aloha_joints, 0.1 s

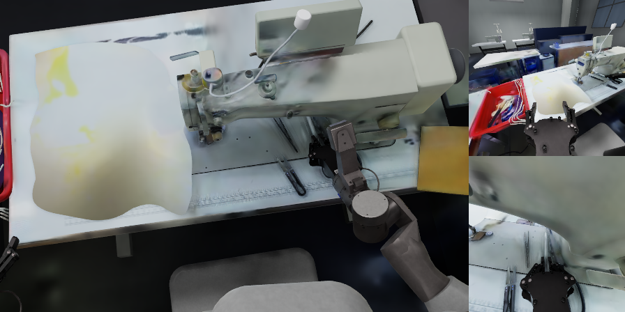R joints -19 37 -17 -121 36 31 -24, 419 -201 32, 81 15 -56, 18 -98 0, 8. L joints 50 16 -70 -123 -39 20 -66, 260 440 240, 89 -36 -27, -37 -93 -1, 70. Camera 110 39 1057, 28 -4 -96, -15 -99 0
[0.881, 0.280, -1.225, -2.146, -0.672, 0.356, -1.149, 1.00, -0.332, 0.646, -0.296, -2.118, 0.633, 0.544, -0.416, 0.12]

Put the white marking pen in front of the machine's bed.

[0.881, 0.280, -1.225, -2.146, -0.672, 0.356, -1.149, 1.00, -0.333, 0.649, -0.283, -2.139, 0.642, 0.561, -0.422, 0.00]
